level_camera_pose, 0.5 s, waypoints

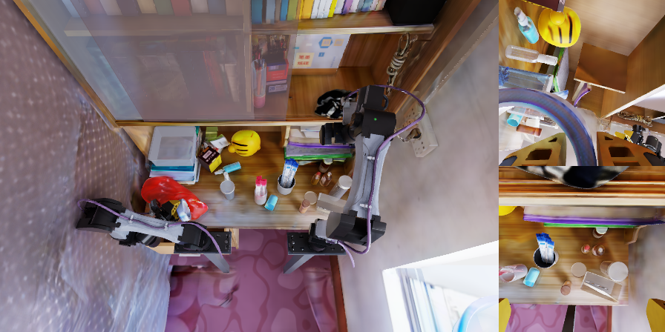R 282 688 462, 0 89 45, 100 0 0, 93. L -303 1004 351, 64 2 76, -23 -95 21, 17. Camera 1166, -1 89 46, 100 1 0
R571672366500589545600500500093 L424751338564502576477405521017

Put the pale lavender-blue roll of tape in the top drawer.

R571672365 L414761328537514592435433536012
